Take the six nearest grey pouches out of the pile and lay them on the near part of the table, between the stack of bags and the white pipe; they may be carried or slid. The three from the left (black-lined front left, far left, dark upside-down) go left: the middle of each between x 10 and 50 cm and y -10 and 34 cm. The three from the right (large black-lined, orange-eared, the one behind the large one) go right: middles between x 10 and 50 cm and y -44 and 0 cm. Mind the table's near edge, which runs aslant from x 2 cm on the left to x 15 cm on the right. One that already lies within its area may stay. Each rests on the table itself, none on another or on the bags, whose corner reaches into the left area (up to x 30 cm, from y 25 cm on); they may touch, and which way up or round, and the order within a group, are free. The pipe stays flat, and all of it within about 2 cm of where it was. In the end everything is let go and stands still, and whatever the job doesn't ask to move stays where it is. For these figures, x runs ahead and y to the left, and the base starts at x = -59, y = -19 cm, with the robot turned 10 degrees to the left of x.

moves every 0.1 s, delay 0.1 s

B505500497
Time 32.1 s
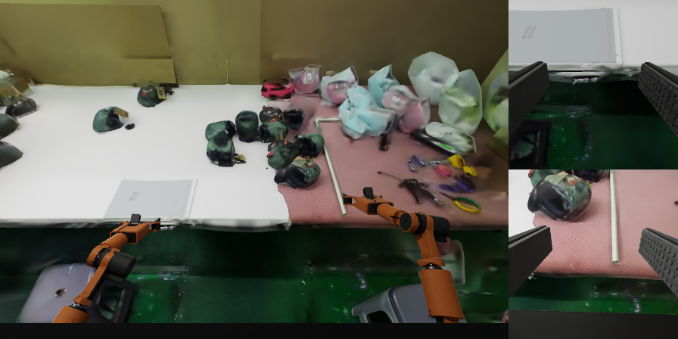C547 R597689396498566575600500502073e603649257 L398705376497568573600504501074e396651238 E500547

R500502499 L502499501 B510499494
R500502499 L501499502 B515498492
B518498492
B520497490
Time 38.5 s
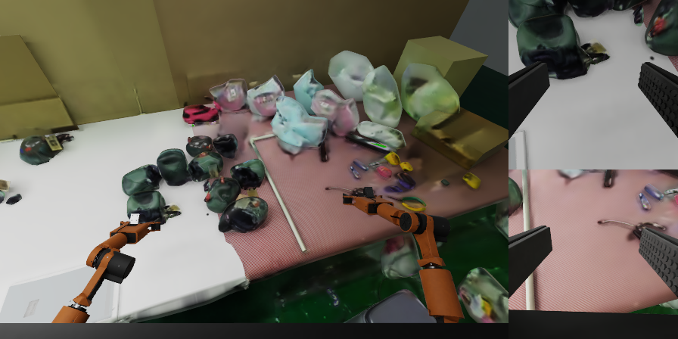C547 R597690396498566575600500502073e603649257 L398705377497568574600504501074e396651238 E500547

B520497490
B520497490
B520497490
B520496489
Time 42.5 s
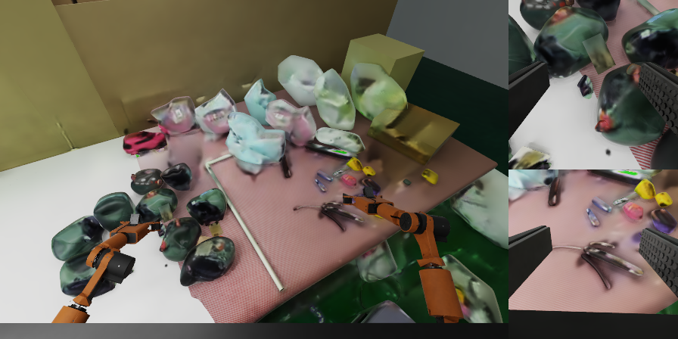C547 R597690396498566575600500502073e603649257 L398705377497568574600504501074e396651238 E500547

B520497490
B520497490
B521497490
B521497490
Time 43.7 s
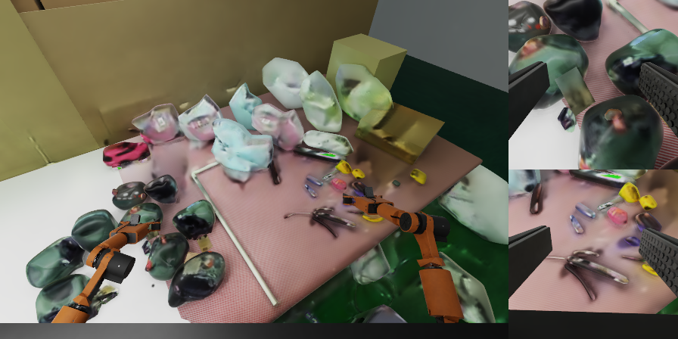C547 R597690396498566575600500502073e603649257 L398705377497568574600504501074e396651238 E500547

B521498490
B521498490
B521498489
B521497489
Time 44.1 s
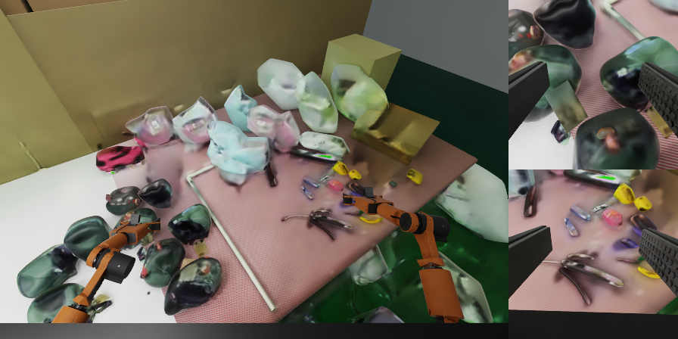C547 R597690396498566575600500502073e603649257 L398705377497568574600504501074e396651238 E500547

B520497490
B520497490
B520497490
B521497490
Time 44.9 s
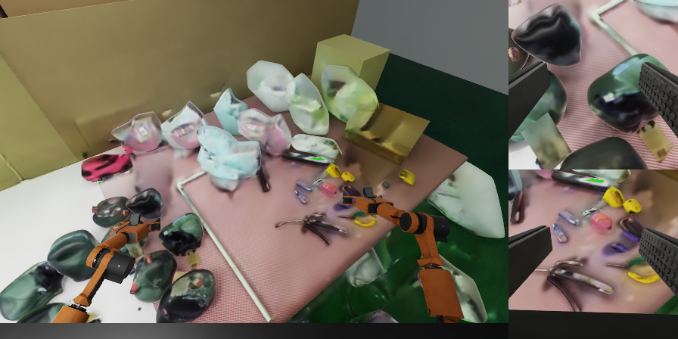C547 R597690396498566575600500502073e603649257 L398705377497568574600504501074e396651238 E500547

B520498489
B516498493
B511499496
B506499498
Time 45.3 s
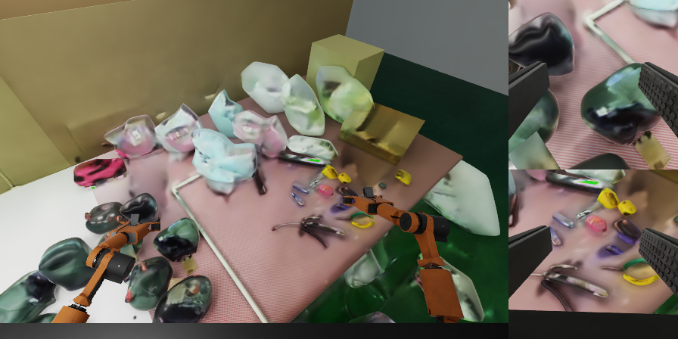C547 R597690396498566575600500502073e603649256 L398705377497568574600504501074e396651237 E500547

hold
hold
E600530
E600530
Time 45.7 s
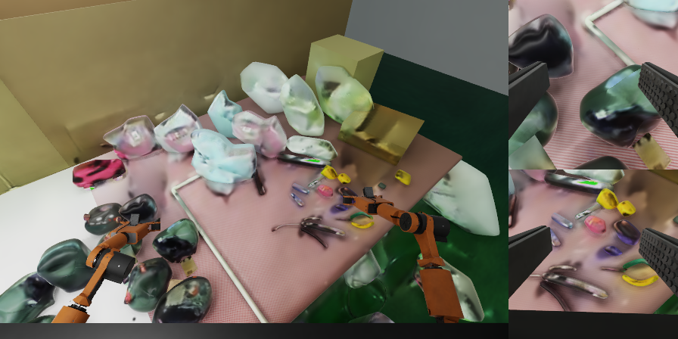C550 R620689379509566575599500487073e605648241 L421704390508568573599504486074e398650253 E505548

E557513
E513501
hold
hold
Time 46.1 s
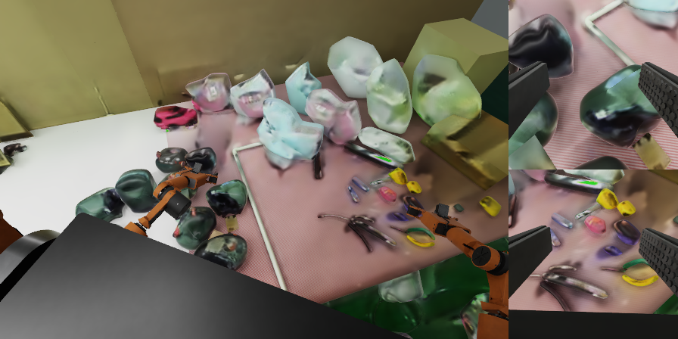C553 R646688353524566571595500468073e604647220 L453704403522568570594504467074e403649275 E520553

L499495493494500500500
L497489486489501501500
L495479476482502505500
L493473468476503509500
L493468467475503510500
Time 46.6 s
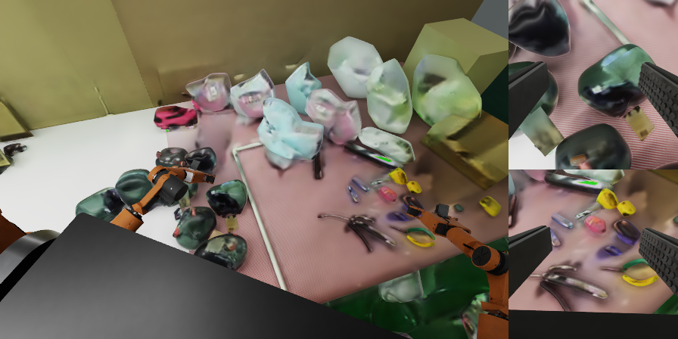C553 R646688353524566571595500468073e604647220 L451697392518585549594501465074e402647286 E520553

L492469465474503510500
L495476474480503508500
L497482483486502506500
L499492491493501503500
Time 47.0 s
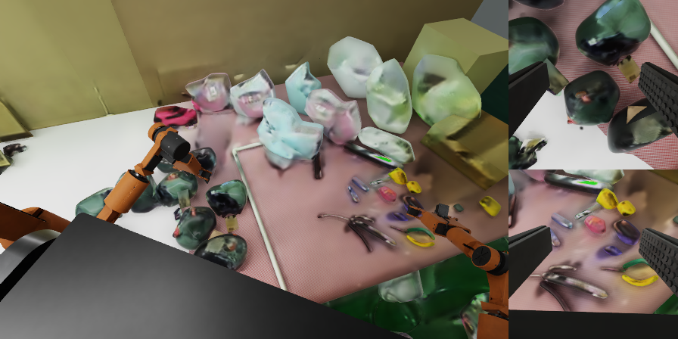C553 R646688353524566571595500468073e604647220 L447687380507598521592501461074e406643303 E520553

L500497499
hold
hold
hold
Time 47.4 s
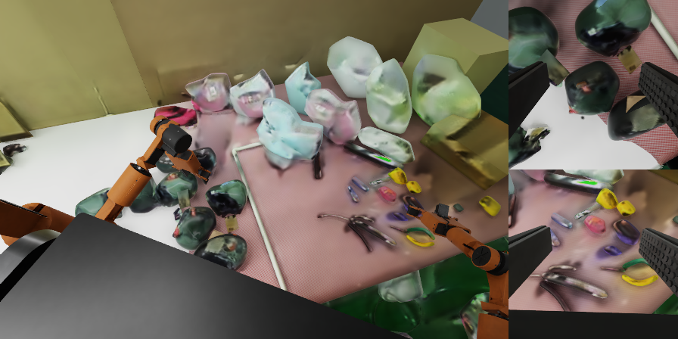C553 R646688353524566571595500468073e604648220 L447686380507598520592501461074e407643306 E520553

R500507500e500507500 L501507500e501507500
R500513500e500514500 L500514500e501514500
R500518500e500518500 L500518500e500518500
R500519499e500518499 L500518500e500518500
R500518500e500518500 L500518500e500518500
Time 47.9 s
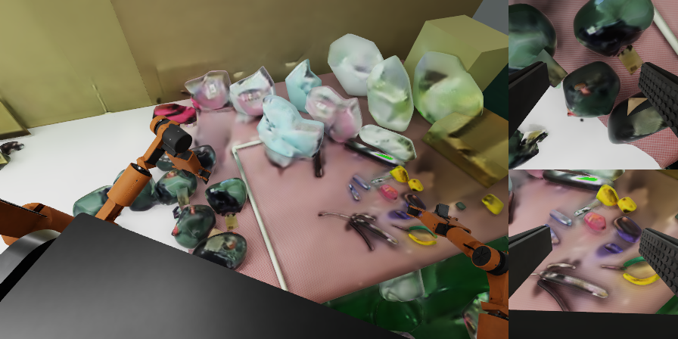C553 R646688353524566571595500468073e604647220 L448686380507598520592501461074e407642306 E520553

R500518500e500518500 L500518500e500518500
R500518500e500518500 L500518500e500518500
R500518500e500518500 L500518500e500518500
R500518500e500518500 L500518500e500518500
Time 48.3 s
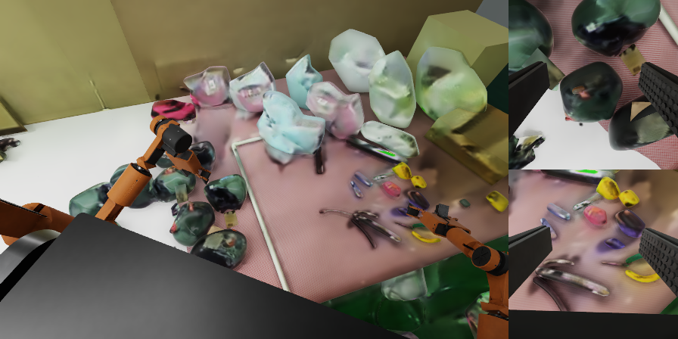C553 R646688353524566571595500468073e604647220 L448686380507598520592501461074e407641306 E520553

R500518500e500518500 L500518500e500518500
R500518500e500518500 L500518500e500518500
R500518500e500518500 L500518500e500518500
R500518500e500518500 L500518500e500518500
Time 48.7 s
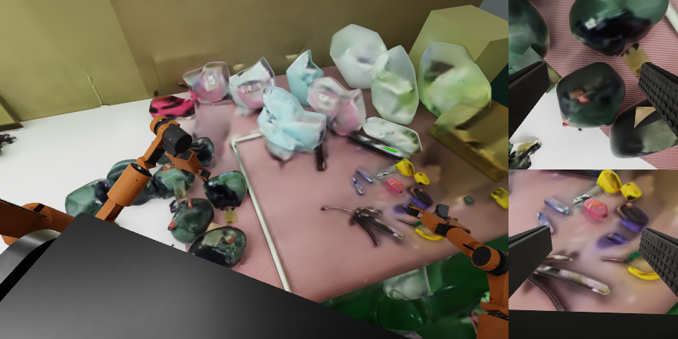C553 R646688353524566571595500468073e604647220 L448686380507598520592501461074e407641306 E520553

R500518500e500518500 L500518500e500518500
R500518500e500518500 L500518500e500518500
R500518500e500519500 L500518500e500519500
R500512500e500513500 L500512500e500513500
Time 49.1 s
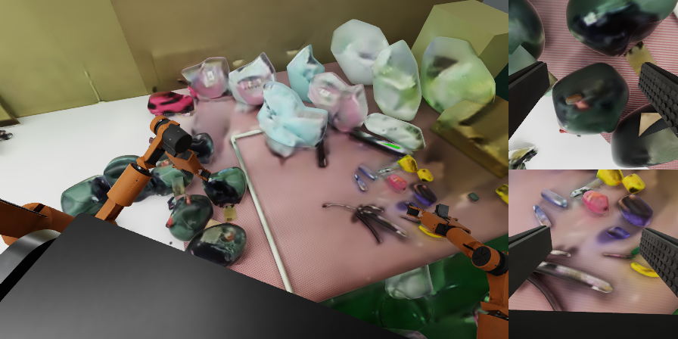C553 R646688353524566571595500468073e604646220 L448686380507598520592501461074e407640306 E520553

R500506500e500506500 L500507500e500506500
R500503500e500503500 L500503500e500503500
R500503500e500504500 L500503500e500504501
R500503500e500505501 L500503500e500505501
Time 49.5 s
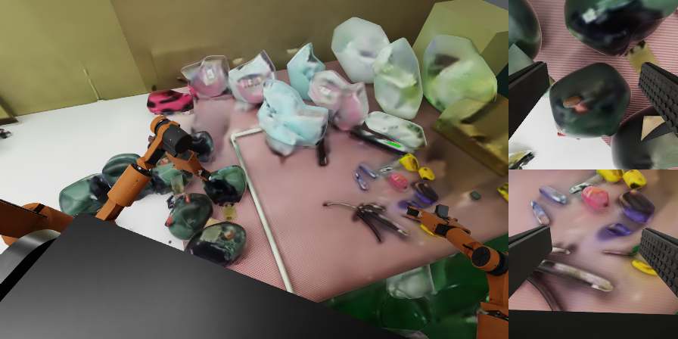C553 R646689353524566571595500468073e604647220 L448687380507598519592501461074e407642306 E520553

R500503500e501506501 L500503500e500505501
R500503500e501505500 L500504499e500505500
R500503500e500503500 L500503500e500503500
R500503501e500504501 L500503500e500504501
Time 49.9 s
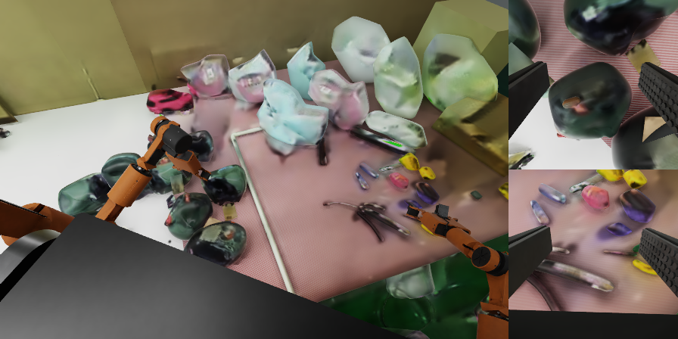C553 R646689353524566571595500468073e604647220 L448687380507598519592501461074e407642306 E520553

R500503500e500505501 L500503500e500505501
R500503500e500506500 L500503500e500506502
R500504500e500505500 L500503500e500504501
R500503500e500504500 L500502500e500503501
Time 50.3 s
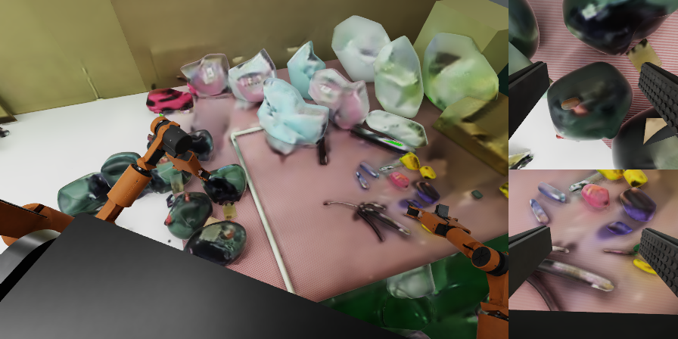C553 R646689353524566571595500468073e604647220 L448687380507598519592501461074e407642306 E520553

R500503500e501505500 L500503500e500504501
R500503500e501505501 L500503500e500505501
R500503501e500504500 L500504500e500504501
R500503500e500503501 L500503500e500503500
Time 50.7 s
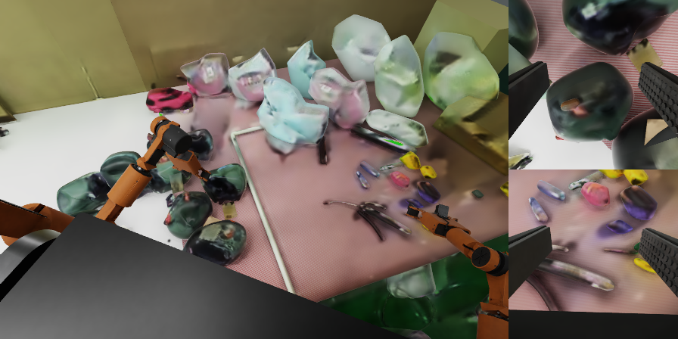C553 R646688353524566571595500468073e604647220 L448687380507598519592501461074e407642306 E520553

R500502500e500504500 L500503500e500504501
R500502500e500505501 L500503500e500505501
R500503500e501506501 L500503500e500506502
R500503500e500504500 L500502500e500504501
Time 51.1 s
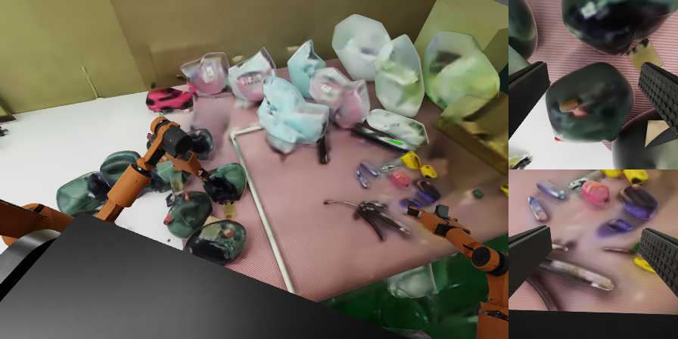C553 R646688353524566571595500468073e604647220 L448687380507598519592501461074e407641306 E520553

Re500502501 Le500501501
Re500502501 Le500501501
Re501502500 Le500501501
Re501502500 Le500501501
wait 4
L503511500500501500500
L507521500500503500500
L510536499500508500500
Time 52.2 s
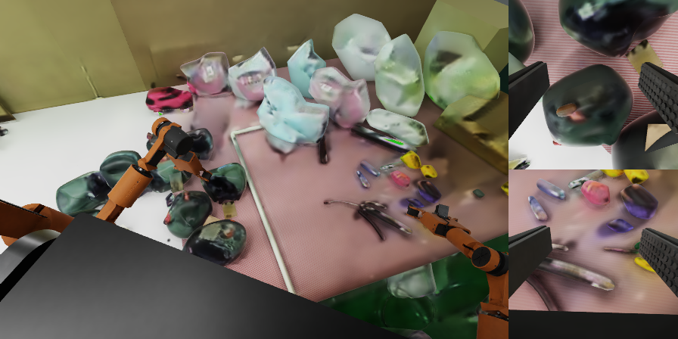C553 R646688353524566571595500468073e604647220 L449690380508598519591501459074e406642305 E520553

L513546500501513499500
L509549502500509500500
L506549505500503500500
L504539505
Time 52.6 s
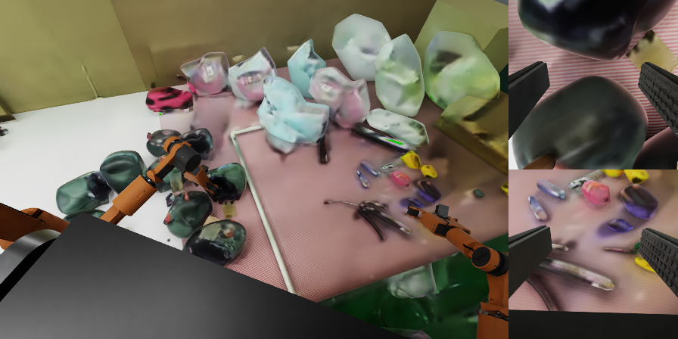C553 R646688353524566571595500468073e604647220 L453710382511598519585501448074e404643302 E520553

L503530503
L498520497
L493514491
L489508485
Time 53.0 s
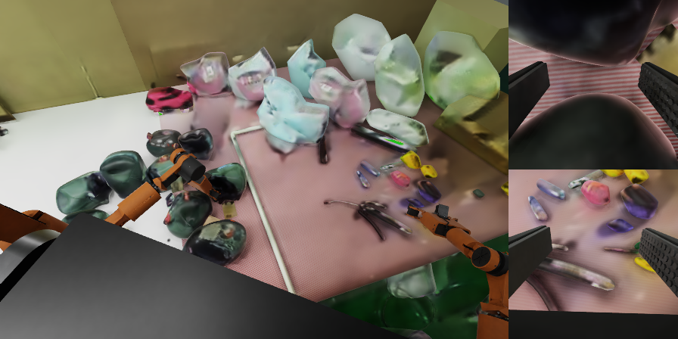C553 R646688353524566571595500468073e604647220 L453719380511598519585500448074e403644298 E520553

L486503481
L479502472
L474502464
L472503457
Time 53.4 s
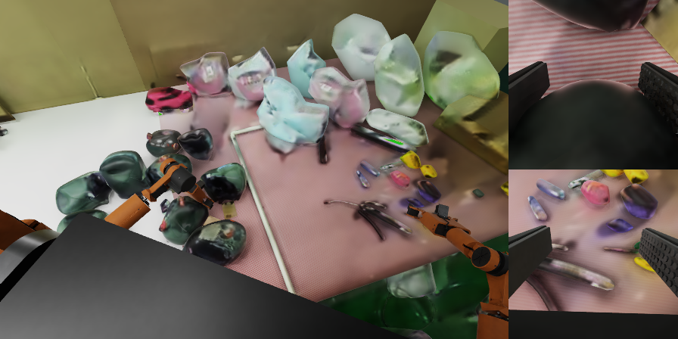C553 R646688353524566571595500468073e604647220 L446719369511597519585500447074e397646288 E520553

L472502455
L478502463499500501500
L484502472
L493502486
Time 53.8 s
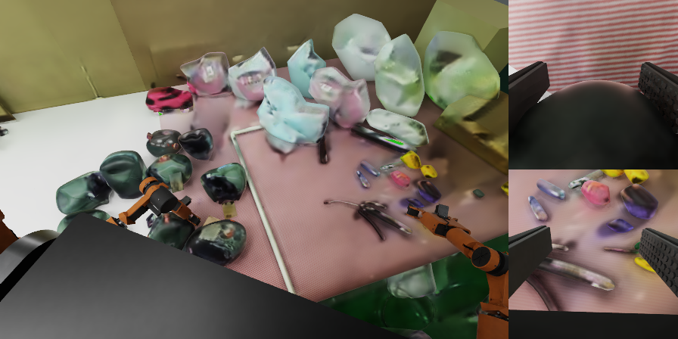C553 R646688353524566571595500468073e604647220 L437719355511598519585501447074e389647275 E520553

L497502495
hold
hold
L502494502498500501500
L503486504
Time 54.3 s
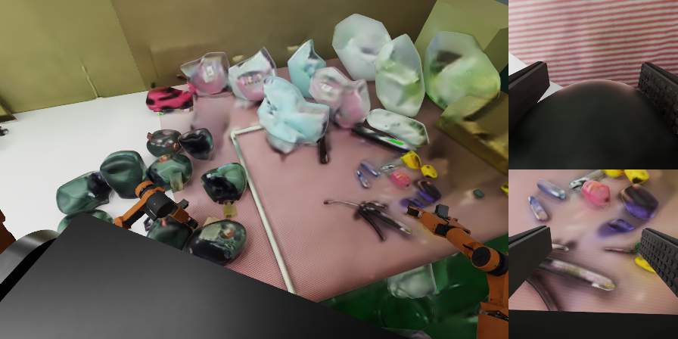C553 R646688353524566571595500468073e604647220 L436719353509598517585501447074e389647275 E520553

L509474507497494501500
L512466506496489502500
L520459507496481502500
L523458505496474502500
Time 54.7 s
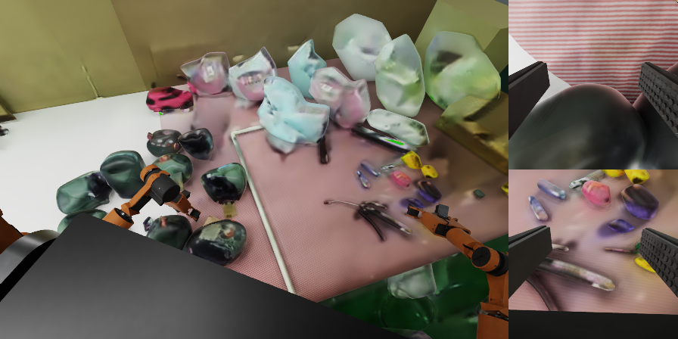C553 R646688353524566571595500468073e604647220 L440706355504599513593501464074e400648282 E520553

L529458504498471501500
L531460503499469500500
L533466503500471500500
L533472503501474500500
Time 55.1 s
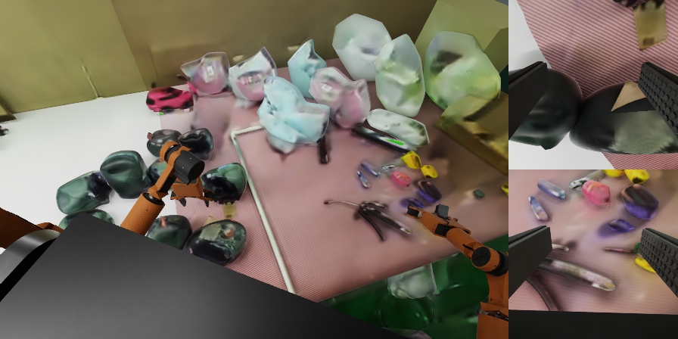C553 R646688353524566571595500468073e604647220 L452689357497599511600502509074e423647289 E520553

L526482502502481500500
L519489502503488500500
L509496501502494500500e504499504
L503500500e496500505
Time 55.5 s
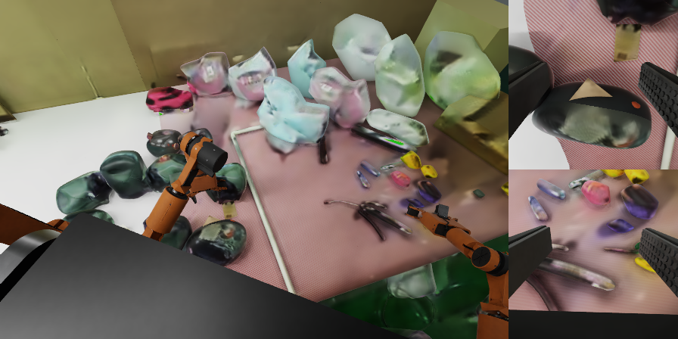C553 R646688353524566571595500468073e604647220 L461684358495599514596501529074e435645290 E520553

hold
hold
hold
L503511502501503501500
L506522504502506501500
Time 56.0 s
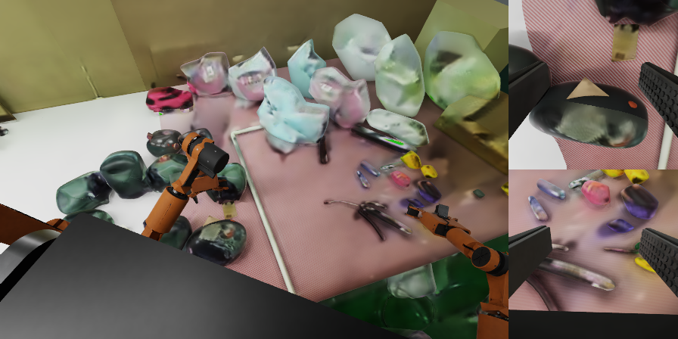C553 R646688353524566571595500468073e604647220 L461685358495599515596501528074e432646290 E520553

L508537506503518501500
L509547508504529501500e452509498
L504552507503521500500e457506498
L501553508502511500500
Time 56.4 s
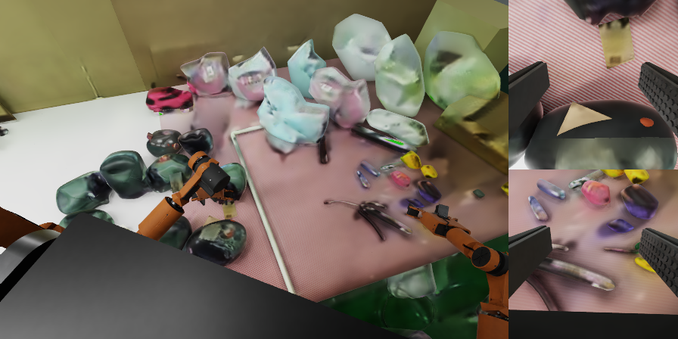C553 R646688353524566571595500468073e604647220 L465703362499598521600501498074e422648288 E520553

L501545504501505500500
L499537500
L500521489
L500508480
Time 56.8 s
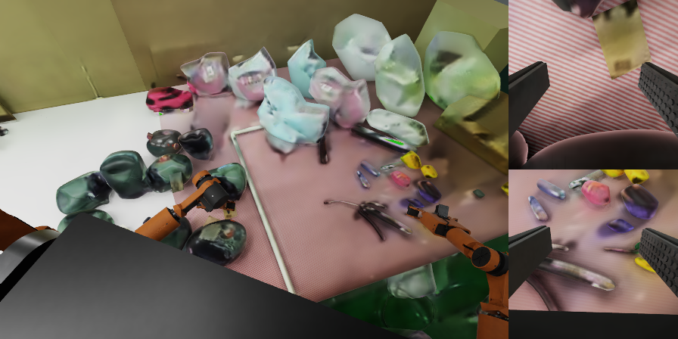C553 R646688353524566571595500468073e604647220 L465718362500598521600501493074e416649285 E520553

L500503477
L500502476
L502501468
L504501459
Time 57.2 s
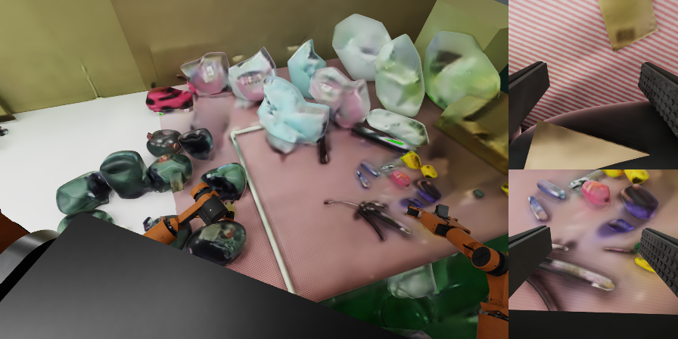C553 R646688353524566571595500468073e604647220 L465718351500598522600501494074e414650275 E520553

L504502451498500500500
L503502447
L503502446498500501500
L503502446497500501500
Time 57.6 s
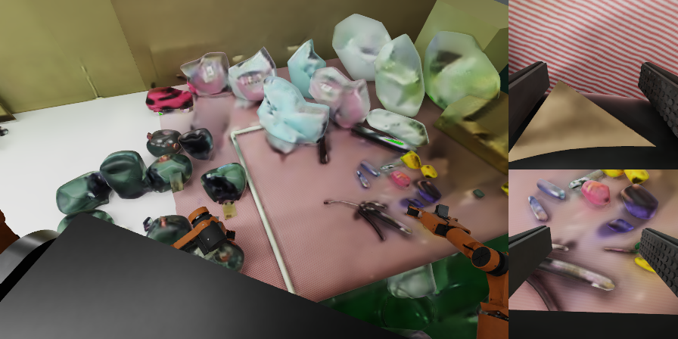C553 R646688353524566571595500468073e604647220 L467718330500598520600501493074e413651261 E520553

L502501458
L501501468
L501501483e492500494
L501501494e494501503
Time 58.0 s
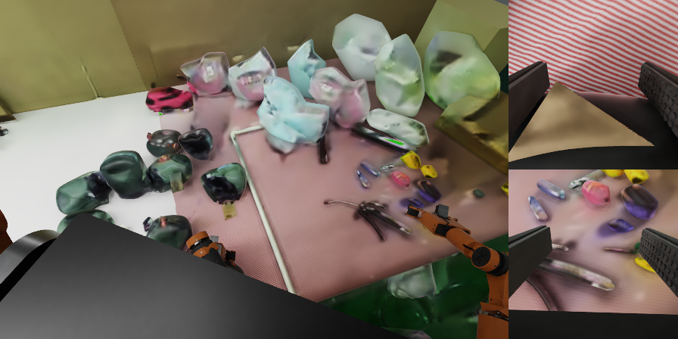C553 R646688353524566571595500468073e604647220 L469718316500598518600501493074e412650252 E520553

hold
hold
hold
L500495512499500499500
L501489524
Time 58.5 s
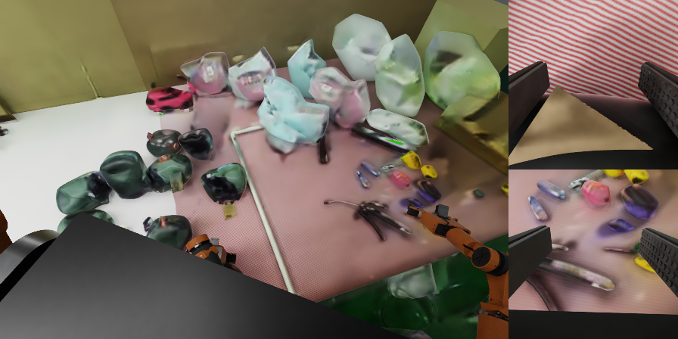C553 R646688353524566571595500468073e604647220 L469718317501599517600501493074e412650256 E520553

L503480544
L504473557499499500500
L505469565501496499500
L505469565503494499500
